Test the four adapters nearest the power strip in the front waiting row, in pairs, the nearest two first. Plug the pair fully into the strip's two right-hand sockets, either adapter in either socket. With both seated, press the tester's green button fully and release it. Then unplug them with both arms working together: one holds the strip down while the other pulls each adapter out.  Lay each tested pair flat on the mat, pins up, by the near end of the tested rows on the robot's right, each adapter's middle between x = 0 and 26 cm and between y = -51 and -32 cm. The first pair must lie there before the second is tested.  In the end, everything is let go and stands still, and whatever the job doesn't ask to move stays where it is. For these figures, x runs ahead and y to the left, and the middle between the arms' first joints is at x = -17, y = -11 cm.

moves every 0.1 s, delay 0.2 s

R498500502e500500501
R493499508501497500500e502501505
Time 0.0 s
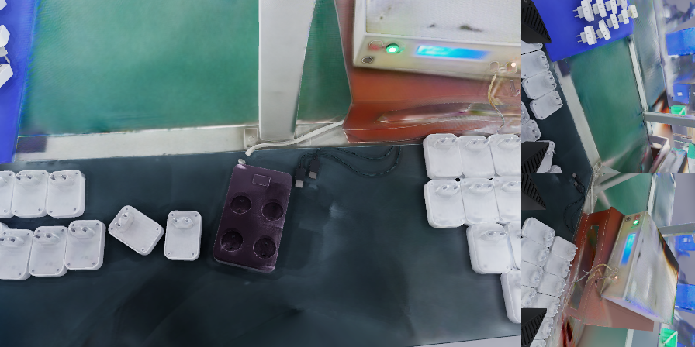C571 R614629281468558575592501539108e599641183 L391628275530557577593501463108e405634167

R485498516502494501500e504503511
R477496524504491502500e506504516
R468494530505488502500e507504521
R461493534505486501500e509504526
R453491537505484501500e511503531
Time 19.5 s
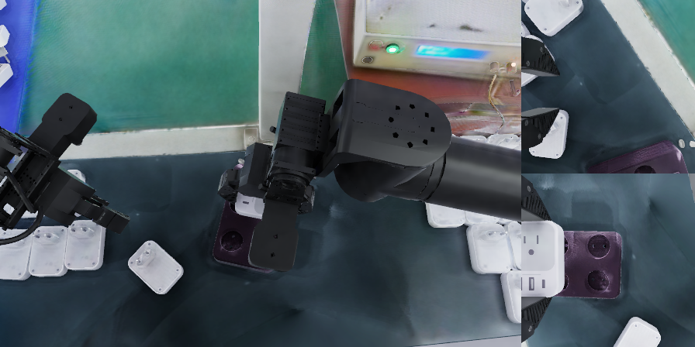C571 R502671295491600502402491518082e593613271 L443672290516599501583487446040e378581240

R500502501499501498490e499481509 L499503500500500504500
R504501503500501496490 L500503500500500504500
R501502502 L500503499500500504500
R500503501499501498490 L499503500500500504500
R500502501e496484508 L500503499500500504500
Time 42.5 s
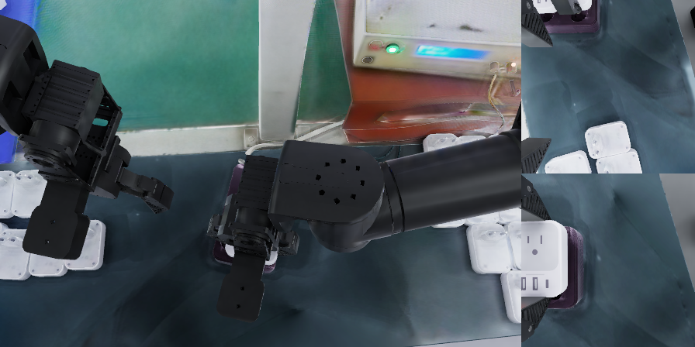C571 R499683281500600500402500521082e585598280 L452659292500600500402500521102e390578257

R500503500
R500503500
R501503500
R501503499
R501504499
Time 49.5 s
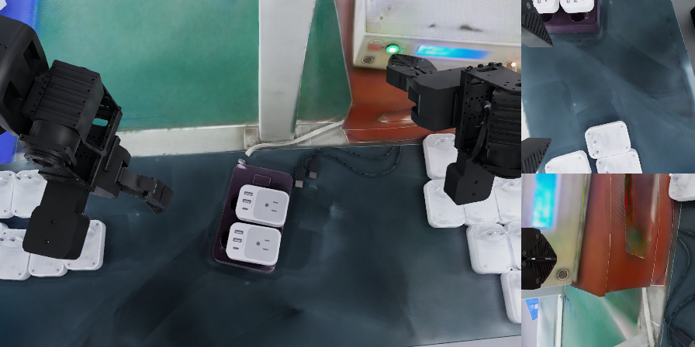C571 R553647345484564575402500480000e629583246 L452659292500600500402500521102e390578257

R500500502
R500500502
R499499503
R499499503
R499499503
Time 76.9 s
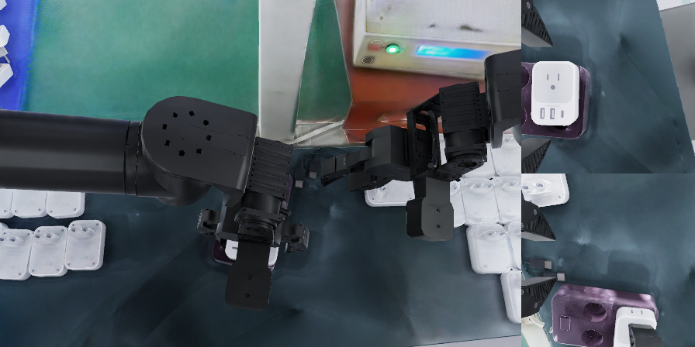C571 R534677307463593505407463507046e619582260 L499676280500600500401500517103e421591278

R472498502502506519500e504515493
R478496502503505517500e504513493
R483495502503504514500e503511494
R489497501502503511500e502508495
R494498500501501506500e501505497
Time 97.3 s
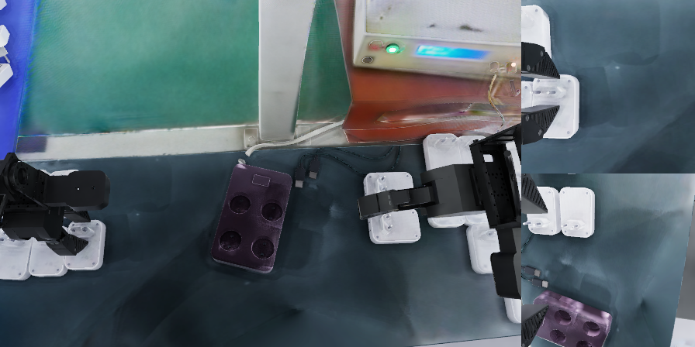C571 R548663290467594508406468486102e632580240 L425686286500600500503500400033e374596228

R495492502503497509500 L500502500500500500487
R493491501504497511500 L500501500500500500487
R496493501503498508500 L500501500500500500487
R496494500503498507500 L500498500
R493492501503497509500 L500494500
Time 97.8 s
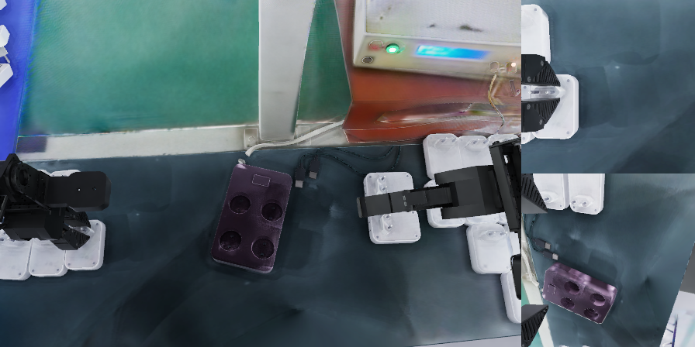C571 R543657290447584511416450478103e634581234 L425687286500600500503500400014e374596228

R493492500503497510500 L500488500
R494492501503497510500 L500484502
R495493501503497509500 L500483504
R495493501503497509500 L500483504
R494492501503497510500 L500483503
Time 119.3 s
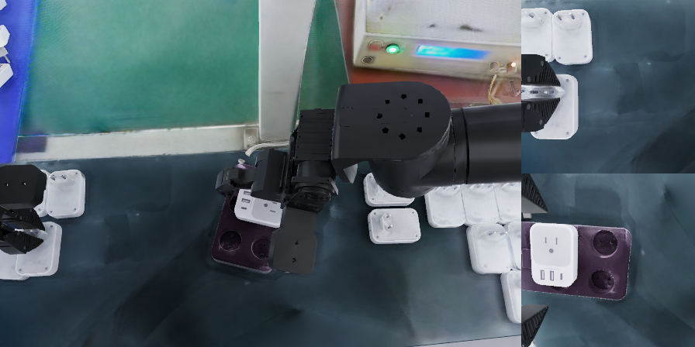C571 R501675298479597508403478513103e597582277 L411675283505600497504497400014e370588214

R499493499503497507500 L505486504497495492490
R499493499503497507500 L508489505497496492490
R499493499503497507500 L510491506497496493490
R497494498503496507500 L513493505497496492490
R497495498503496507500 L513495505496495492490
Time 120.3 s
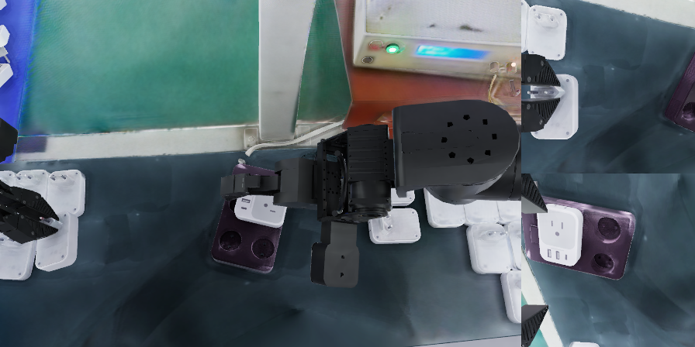C571 R498669297453587514412452498103e609584270 L421667285533594487516481403014e371589217

R496496498503497506500 L513496505496496492490
R496497498503497506500 L513497505496495492490
R495496498503497507500 L513497504496495492490
R497496498502497507500 L513497502496496492490
R497496498502497507500 L513498502496496493490
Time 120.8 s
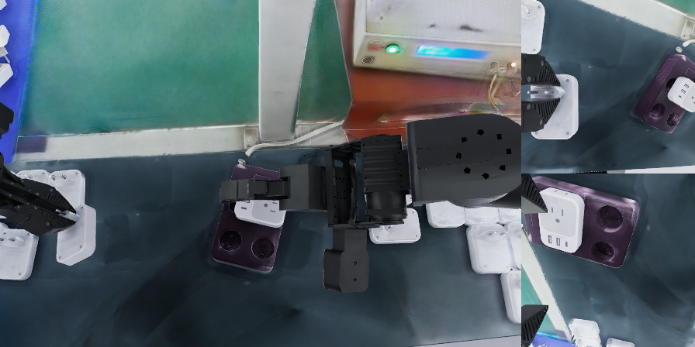C571 R495667297441579516419442489103e613585267 L429665287548586484520472406014e371590220

R497497499503497507500 L513498503496496493490
R496497499503497507500 L514498503496496492490
R496497499503497506500 L514498503496496491490
R497497500503497506500 L513498502496496492490
R497497499503497507500 L512498502496496493490
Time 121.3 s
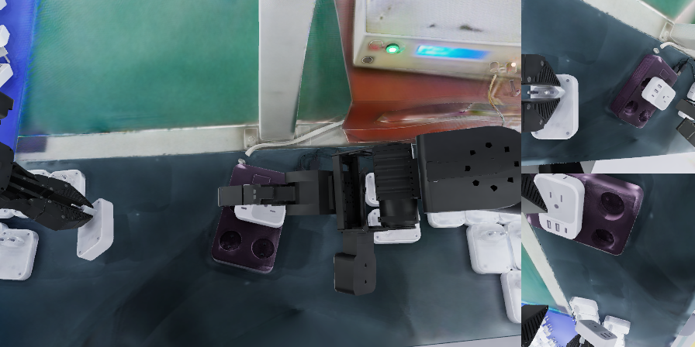C571 R492664296430569516429432481103e615587264 L436664288561577483522463410014e372592223

R497498499503497507500 L513497502495496492490
R497498499503497507500 L514498503495496492490
R497497499503498506500 L513499503496496492490
R497497499503498506500 L513498502496496492490
R495496499503497507500 L513498502496496492490
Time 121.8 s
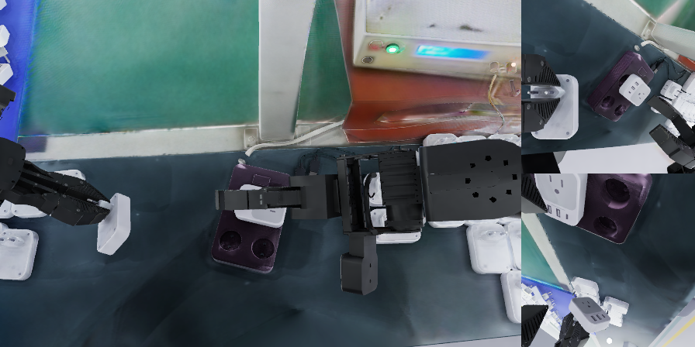C571 R489662295421559515439425473103e616589263 L442663290572567483522454414014e373593225

R496497500503497507500 L514497503496496492490
R497497501503497506500 L513498502495496492490
R496497500503497506500 L513498502495496492490
R495497500503497507500 L514498502496496492490
R495497499503497507500 L514498502496496492490
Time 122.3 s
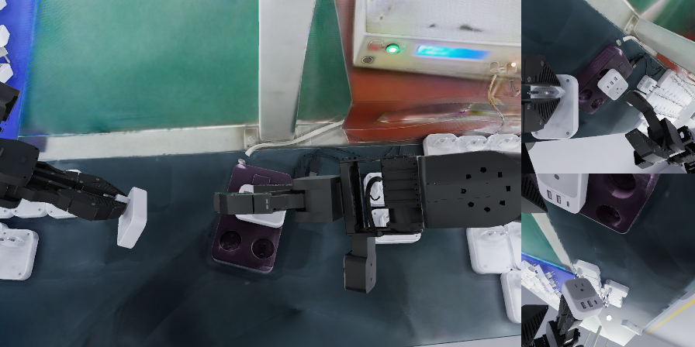C571 R487659295413547513452420465103e617591262 L450661291584553484521444420014e374596227

R496498499503497506500 L513498502496496492490
R495497499503497507500 L513498502496496492490
R495496500503497507500 L514498502495496492490
R495497500503497507500 L514498502495496492490
R495497500503497507500 L513498502496496492490
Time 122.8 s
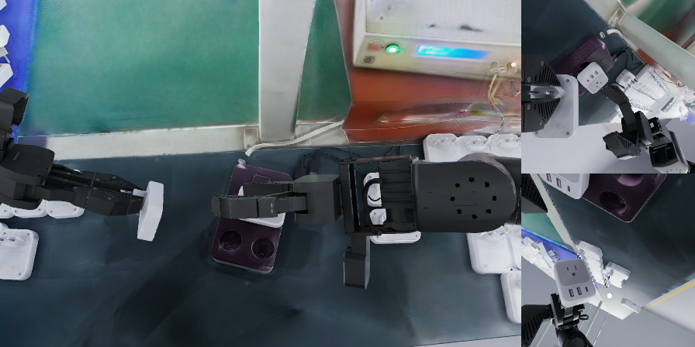C571 R484657294406534509465416457103e615594262 L458660293591539488517436425014e375599229

R495497500503497507500 L513498502496496492490
R494496500504497507500 L513498502495496491490
R495496500503498506500 L511498502496496492490
R494495500503497507500 L510498501496496492490
R494493501504497508500 L510495501495496491490
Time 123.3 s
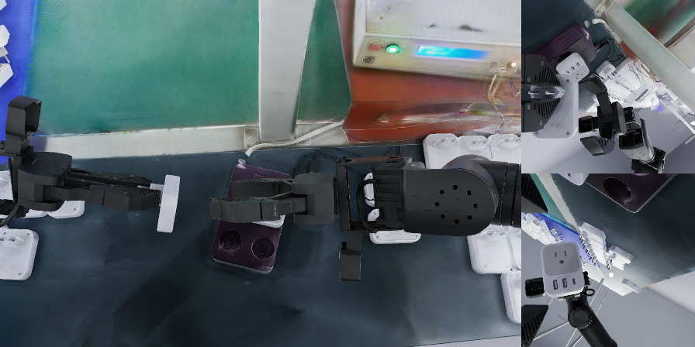C571 R481655293402521505479415451103e613598264 L464658295597523493512428432014e376603230

R494495501503498506500 L508496500496497493490
R493493500503497507500 L508494500496496492490
R491489500504496508500 L510490501495495490490
R492492502503497506500 L509493498496497493490
R492492502502498505500 L508492498497498495490
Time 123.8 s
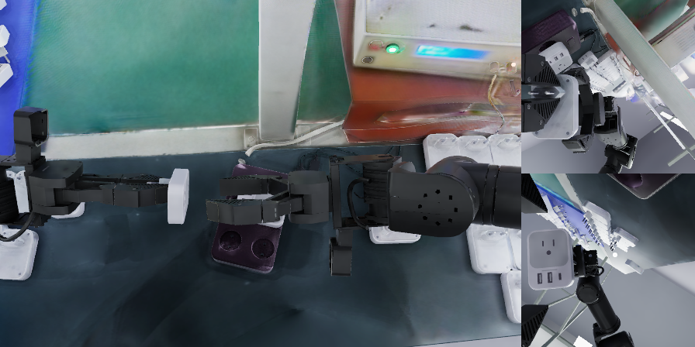C571 R479652292400509500493416446103e610601265 L468656296600510499507423437014e377605230

R491490501502499504500 L509489500498498495490
R493492501 L506492499499499497490
R494492501 L506492499
R493491501 L507491500
R495492500 L504492500
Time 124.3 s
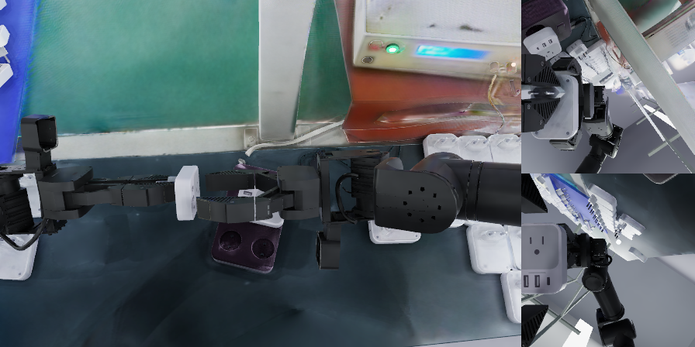C571 R475648293400501497501418443103e607603267 L473652295600500503502419441014e377606230

R498495500 L501495501
R500498500 L500497501
R500498501 L500497501
R500498501 L500497501
R500498501 L500497501
L500498501
hold
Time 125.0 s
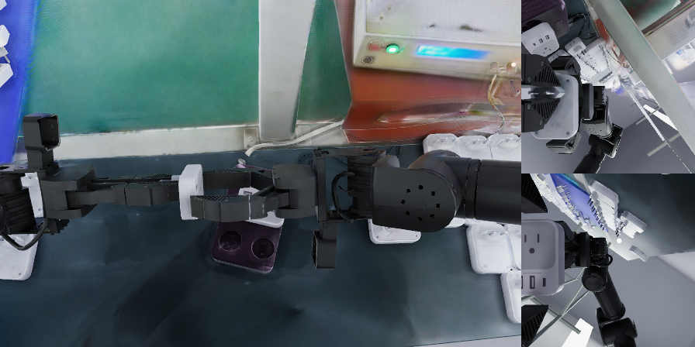C571 R473646292400500497502418443103e606602268 L474650295600500503502419441014e377606230

hold
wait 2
R500500500500500500460
R500500500500500500460
R500500500500500500460
R500500500500500500460
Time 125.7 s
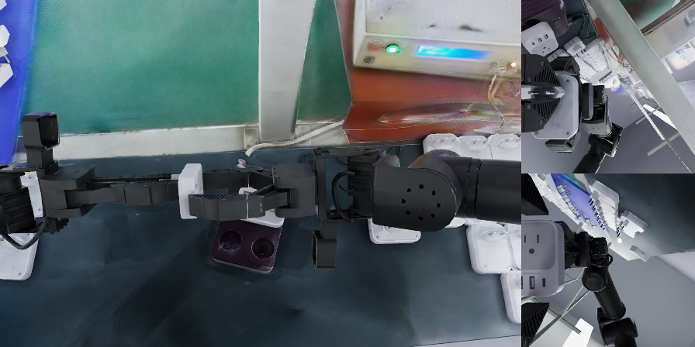C571 R473646293400500497501418443092e606602268 L474650295600500503502419441014e377606230

R500500499500500500460
R500500499500500500460
R500500500500499500460
R499500500 L500500500500500500527
L499500500500500500527
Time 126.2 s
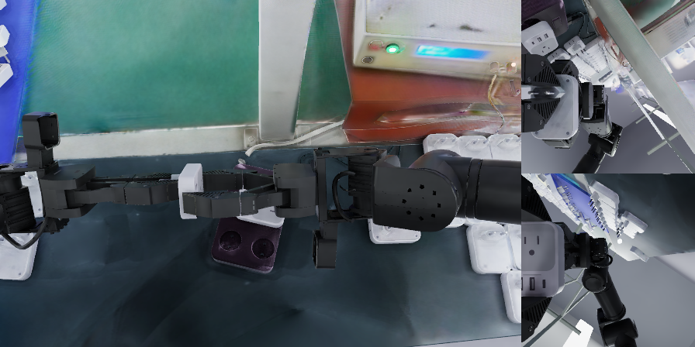C571 R473646293400501497501418443082e606602268 L474650295600500503502419441014e377606230

L499500500500500500523
L499500500500500500510
R506500500 L493500499
R512501499 L488500499
R514504498499502496490 L486502500
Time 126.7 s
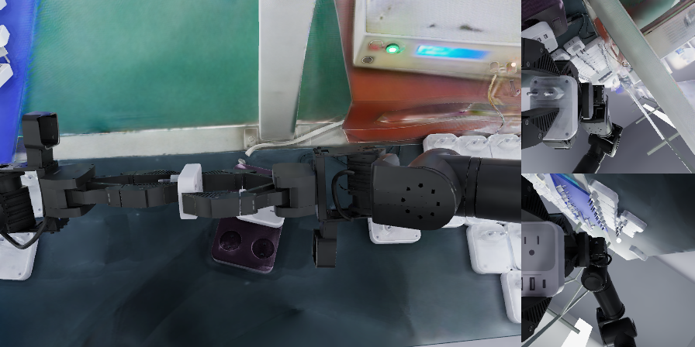C571 R473646293400500496502418443082e607602268 L474649296600500503501419441040e377606230

R513506496497504493490 L487503499502501501500
R511505495496505491490 L490504499509503504500
R510506494495505490490 L492503500515504506500
R509505494495504490490 L494501500518505507500
R509506494495505489490 L494501500518505507500
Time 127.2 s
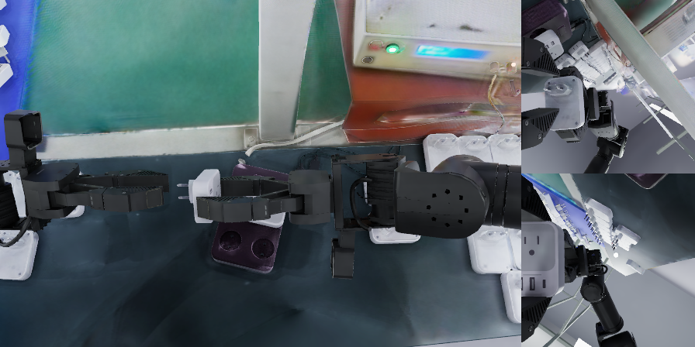C571 R479649291401512502489416447082e613599264 L468651295600504500503425434040e376604229

R509506494495505489490 L495500500518506506540
R509505492495504490490 L495501499517506506540
R509506494495505490490 L495501501517505506540
R509506494495505490490 L494502500518505506535
R509506493495504490490 L495501499518506506523
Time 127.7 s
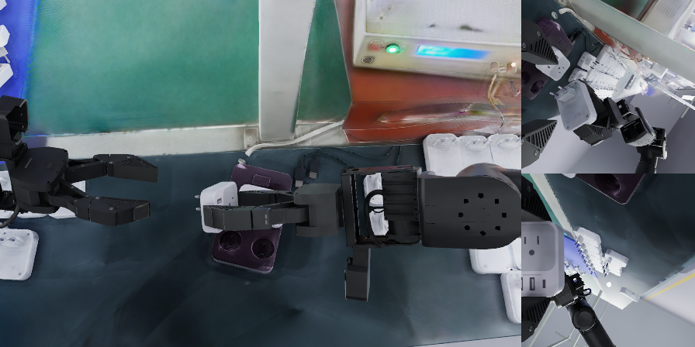C571 R484653289406532509467416457082e618594260 L465652294598519494504450413073e376603229

R509506493495505489490 L495501499517506506513
R509506494495505489490 L496501499518505506505
R508505493495505490490 L495502499518505506500
R509506494496505490490 L495501499517506506500
R508505494496505490490 L496501500518506507500
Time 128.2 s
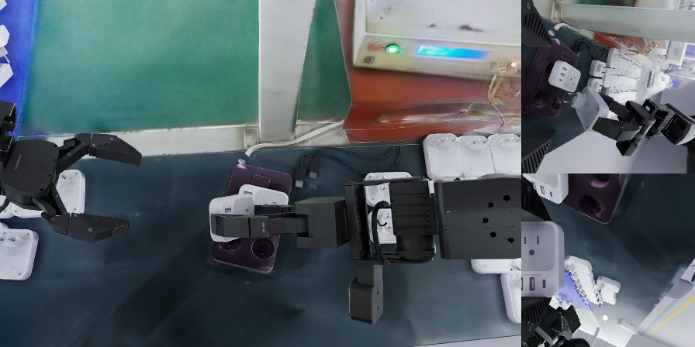C571 R488657286414550513449421467082e621591258 L462654294594532492500478402102e375601228

R508506495495505490490 L496501500518505507500
R508506494495504490490 L495500499517505506500
R506506495495504490490 L496501499517506506500
R505505496495505490490 L497501500518506506500
R504505497496505490490 L497500500518506506500
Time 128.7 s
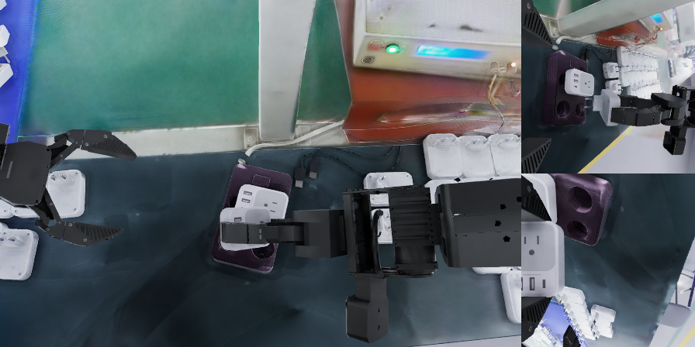C571 R494661283429569515429432481082e620588258 L459655293587549496489512401102e374598225

R503506497496504490490 L496500499518506506500
R501506497495504490490 L498499499514510507500
R501505498495505489490 L499499499509514508500
R500504499496505489490 L500499501508515509500
R499504499496504490490 L499500501509515509500
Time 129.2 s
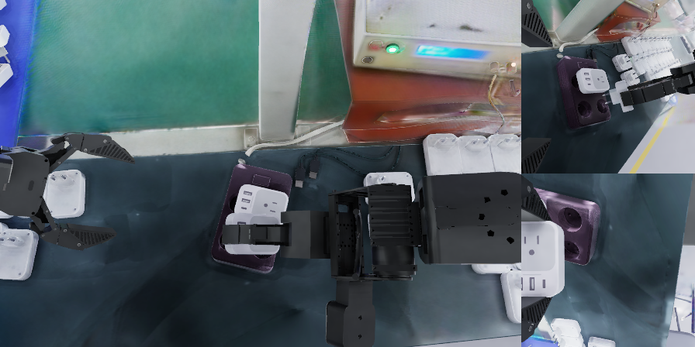C571 R496666281446583515416447494082e616587264 L457657293579561499471536411102e373596225

R499504499495504490490 L499499501509515509500
R500504501496505490490 L499499501508515509500
R499503502496505490490 L499499501508515509500
R499504500495504490490 L499499502508516509500
R499503502496505490490 L499499501509516509500
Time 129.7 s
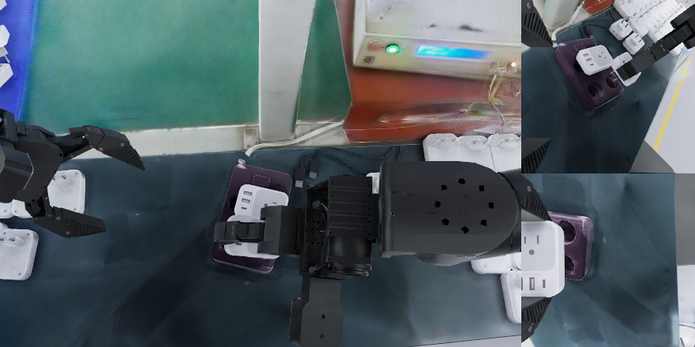C571 R497669280466593511407465506082e606586272 L456657292565575488441539429102e376598233

R499503502496505489490 L499500501509515508500
R498502502495505489490 L499500500508515509500
R498501503495505490490 L499500501508516509500
R498501503496505490490 L500499500508516509500
R499502502496505490490 L499500500508515509500
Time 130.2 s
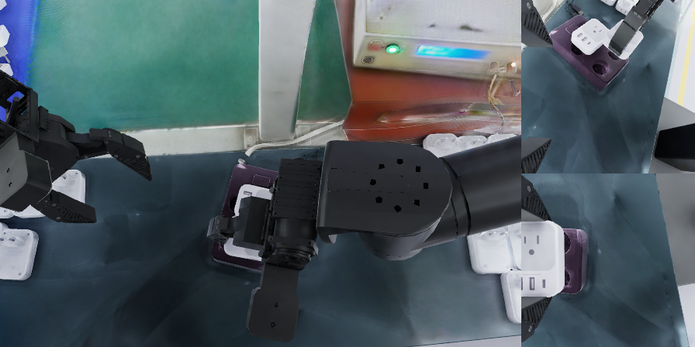C571 R498671280484599505403484516082e594585279 L454658292548586484420536452102e379598241

R498501501498503494490 L501500499505509505500
R498501502499501497490 L501500499504509504500
R500501501499501498490 L498501499506512507500
R500501502 L500501500505510506500
R500502501 L500501499505510506500
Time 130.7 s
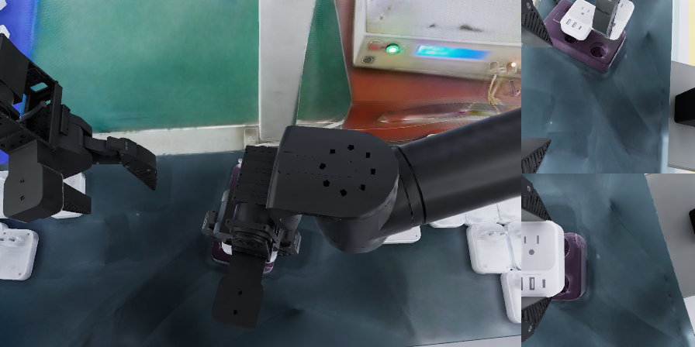C571 R498672280499600500403499522082e585585283 L453658292531594485406527478102e383598247

R500503501 L499501499506512507500
R500503501 L501500499505510505500e505490509
R500503501 L500501499505510506500e505488509
R499503501 L497501499506513508500
R500502501 L500500498504511506500
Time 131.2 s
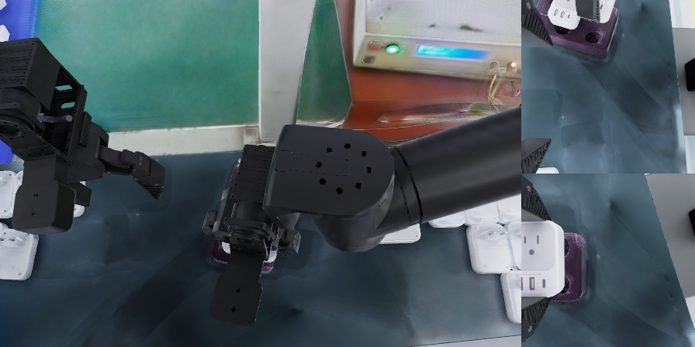C571 R498672280499600500403499523082e584585283 L453658293518598490402517497102e386596251

R500502501 L499501499505510506500
R500503501 L498501500506512507500
R500503501 L500501498505510506500e505487508
R500502501 L501501499503506504500e503485506
R500502501 L499500500502505504500
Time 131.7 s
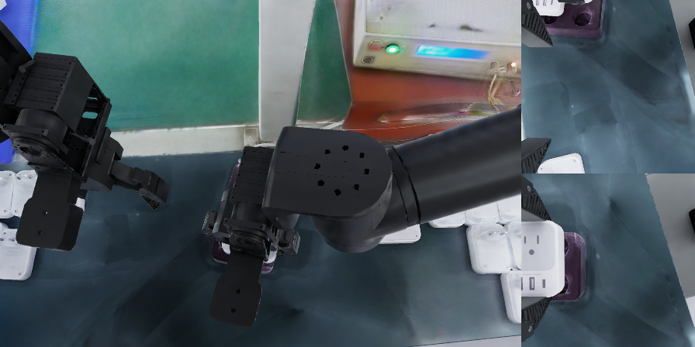C571 R498673280499600500403499523082e584586283 L452659293504600497402504518102e388593255

R500502501 L499500499501503502500
hold
hold
hold
hold
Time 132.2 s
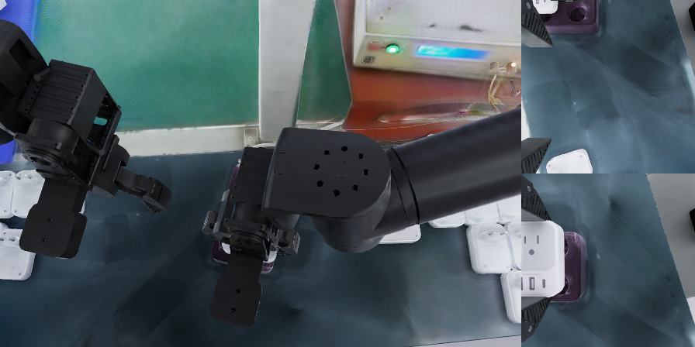C571 R498674280499600500403499523082e584586283 L452659292500600500403500523102e389590257

R500505500500500499490
R500509500
R500510500
R500509500
R500508500499501500490
R501508499
R501507499
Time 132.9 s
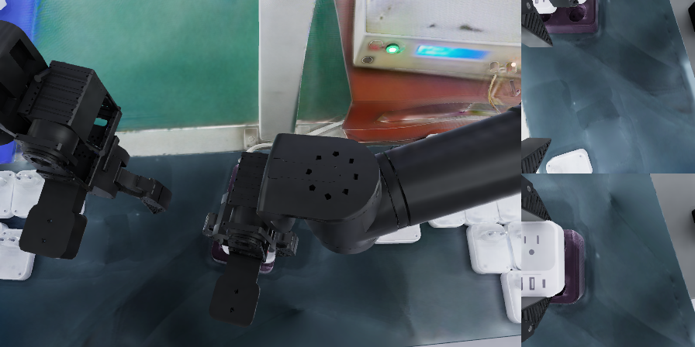C571 R498678280500600500403500523082e583587283 L452659292500600500403500523102e389590257

R500506499
R500505500
R500505500
R500505500
R500504500
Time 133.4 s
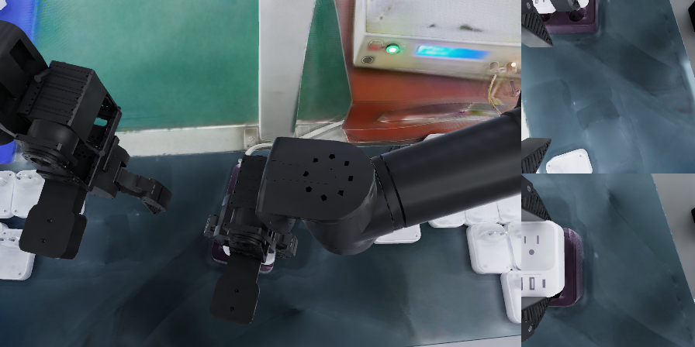C571 R498681280500600499403500524082e582589283 L452659292500600500403500523102e389590257

R500503500
R500503499
R500502499
R501502500
R500502500
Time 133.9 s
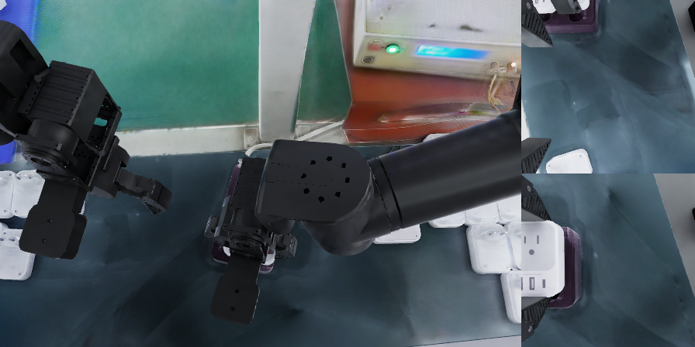C571 R498682280500600499403500524082e582590283 L452659292500600500403500523102e389590257

R500503500
R500503500
R500503500
R500503500
R501503500
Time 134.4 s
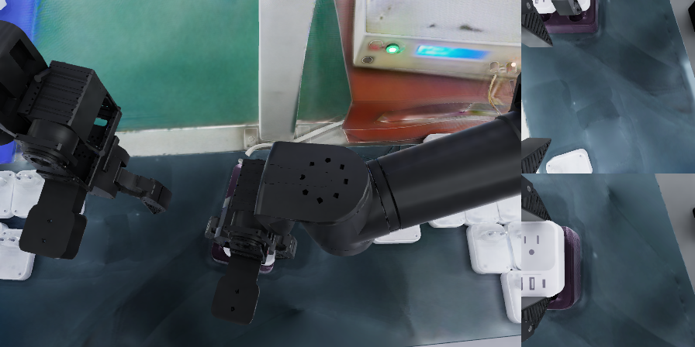C571 R498684280500600499403500524082e582590283 L452659292500600500403500523102e389590257

R501503499
R501504499
R500504500
R500502500
hold
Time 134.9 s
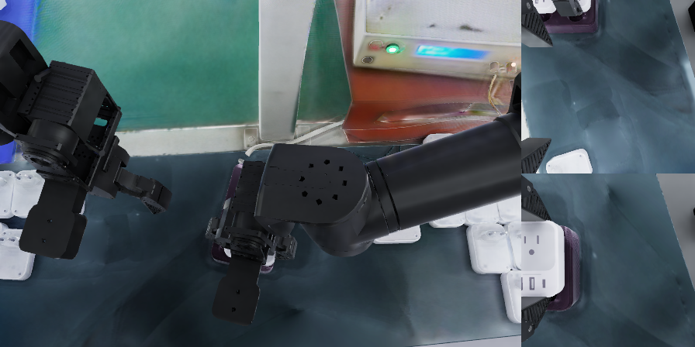C571 R498685280500600499403500524082e582591283 L452659292500600500403500523102e389590257

hold
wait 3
R500501500500500500521
R500501500500500500521
R500500500500500500519
R500499500500500500510
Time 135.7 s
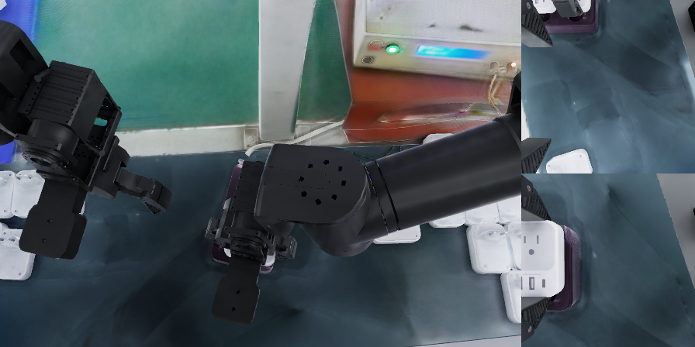C571 R498685280500600499403500524087e581591283 L452659292500600500403500523102e389590257

R500493500
R500487500
R500484501
R500484501
R500484501
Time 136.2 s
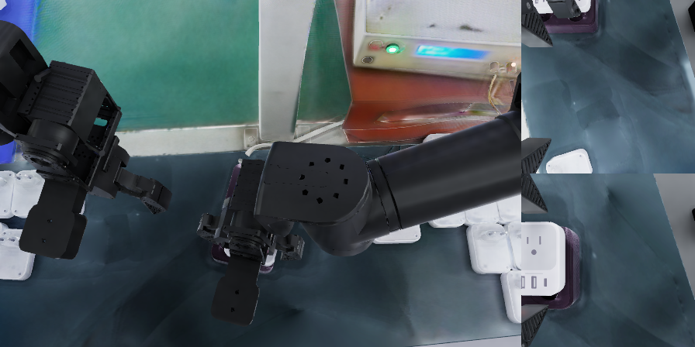C571 R498683280500600499403500523102e582590283 L452659292500600500403500523102e389590257

R500483501
R501486501
R501493501
R501498500
hold
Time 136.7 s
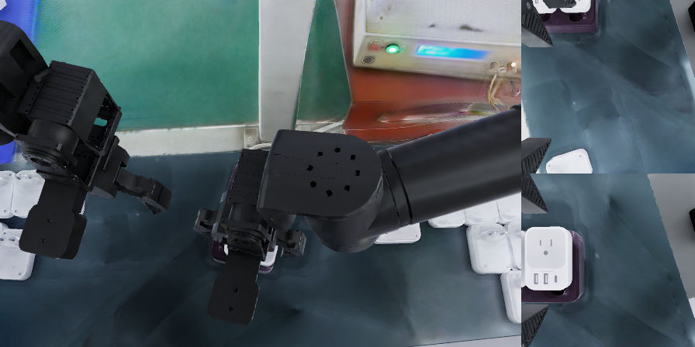C571 R498676280500600499403500524102e583587283 L452659292500600500403500523102e389590257

hold
R501498503501500501500e502499499
R502496512504499503500e509499497
R504492525508498505500e518499493
R507488535511497508500e527499489
R512483542515496509500e535498484
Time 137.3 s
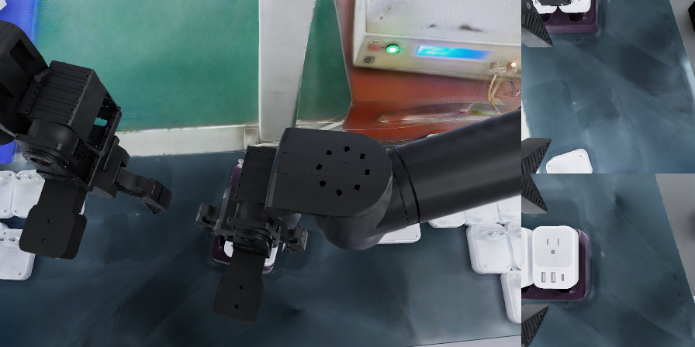C571 R498674284497600503403496522102e586586282 L452659292500600500403500523102e389590257

R519479546518496509500e540498479
R525475547520494508500e543497474
R534473547521494505500e544497469
R542472544522494502500e544497464
R548472539523493500500e542497460
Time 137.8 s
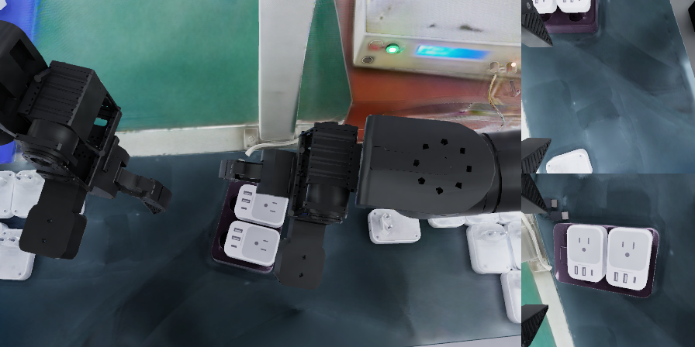C571 R505664307479592532403476508102e605585272 L452659292500600500403500523102e389590257

R553474532522493497500e539496457
R556477526520495493500e534497456
R556480519517496491500e528498457
R554484513514496491500e524498458
R551488509512497490500e519498462
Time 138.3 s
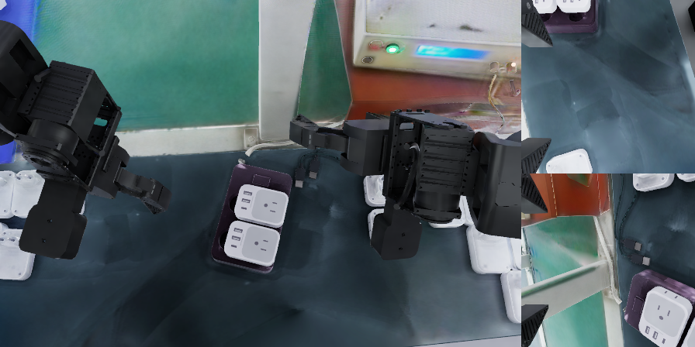C571 R530651325477574563403482486102e624584253 L452659292500600500403500523102e389590257

R544492505510499491500e514498468
R532494502507499493500e509499476
R519497500503500495500e505499486
R507498500e502500495
hold
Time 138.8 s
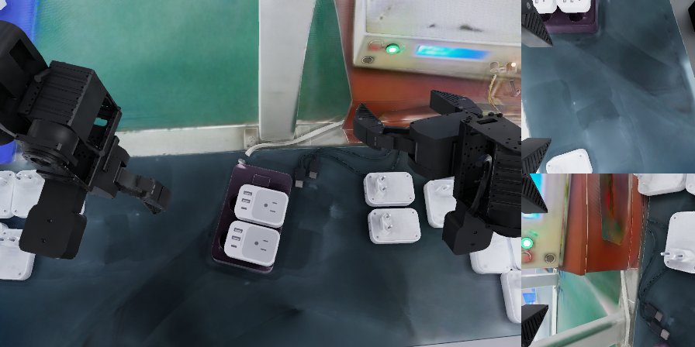C571 R551647329484565574402499479102e633583237 L452659292500600500403500523102e389590257

hold
hold
hold
R501500506500500500460
R502500512500500500460
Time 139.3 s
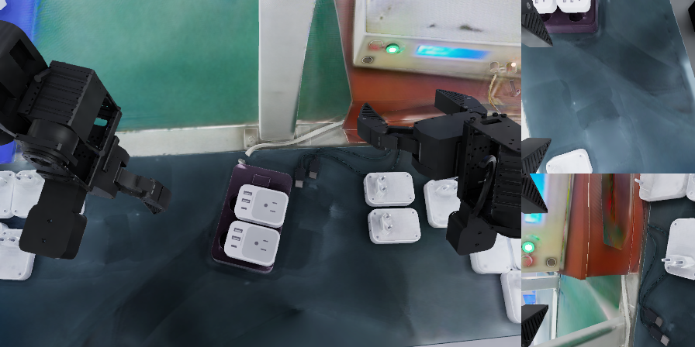C571 R552646329485565575402500480102e633583237 L452659292500600500403500523102e389590257

R502499516500500500460
R501499516500500500460
R500499515500500501460
R500499515500500501460
R501499515500500500460
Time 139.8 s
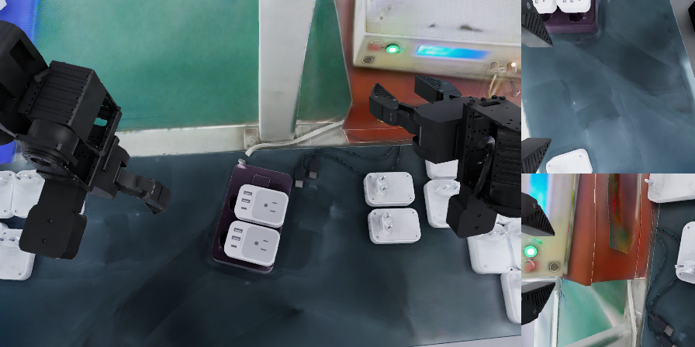C571 R553647335485565575402500480051e632583240 L452659292500600500403500523102e389590257

R501499514500500500470
R501499514500500500484
R501500515
R500499512
R500499508
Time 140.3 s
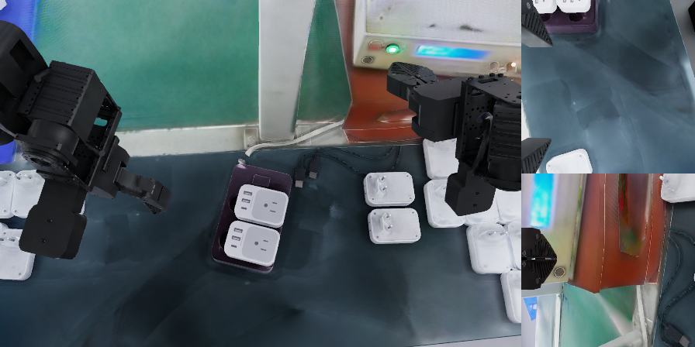C571 R553647342485565575402500480000e630583244 L452659292500600500403500523102e389590257

R499499506
R499500506
R499499506
R500499506
R499499506
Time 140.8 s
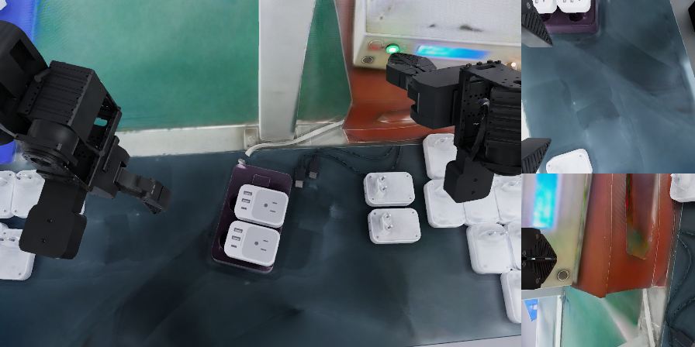C571 R553647346485565575402501480000e629583246 L452659292500600500403500523102e389590257

R499500505
R500499506
R500499504
R501498504
R501497504
